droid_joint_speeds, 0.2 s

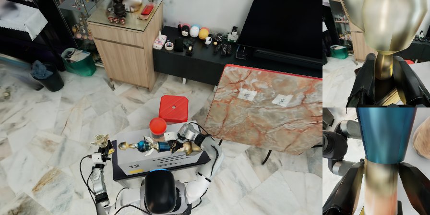R joints -98 -60 96 2 60 30 66, 267 -72 497, -19 42 -89, 98 9 -17, 45. L joints 22 45 29 -13 -48 8 -25, 297 316 515, 99 -14 0, -14 -99 0, 25. Camera -111 0 1526, 54 -2 -84, -7 -100 -2

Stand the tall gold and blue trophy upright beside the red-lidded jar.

[0.19, -0.19, -0.47, -0.57, 0.89, 0.02, -1.03, 1.00, 0.00, 0.00, 0.00, 0.00, 0.00, 0.00, 0.00, 1.00]
